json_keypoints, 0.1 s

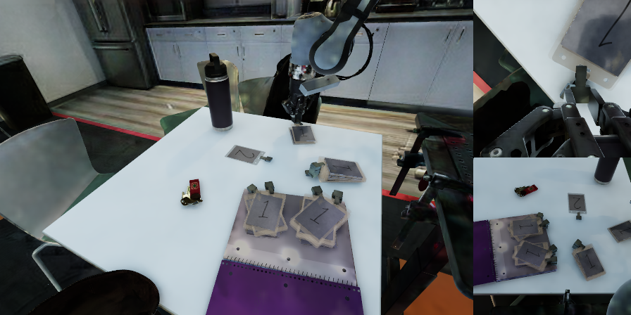R 551 -262 30, 2 -4 -100, 64 77 -2, 20. Camera 403 541 467, 37 -70 -61, -91 -42 -7
{"arm": {"points": [549.5, -256.9, 149.7, 538.4, -277.7, 30.3, 564.4, -246.9, 29.3]}}

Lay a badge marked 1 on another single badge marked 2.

{"arm": {"points": [551.8, -258.9, 145.5, 546.9, -271.3, 25.8, 559.6, -255.9, 25.4]}}
